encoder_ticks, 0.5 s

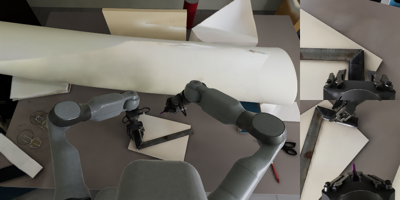R joints 38 50 -91 84 29 0 -51, 543 -93 103, 6 39 -92, 84 47 26, 8. L joints 149 70 -84 -75 -23 -31 65, 395 67 27, -45 -13 -89, -32 95 2, 55. Camera 40 -20 1209, 46 1 -89, 3 -100 0
2482,2612,1010,2999,2383,2053,1467,8,3748,2843,1094,1197,1784,1700,2790,55

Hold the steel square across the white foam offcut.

2482,2612,1010,2999,2383,2053,1467,0,3748,2842,1094,1191,1793,1707,2782,0
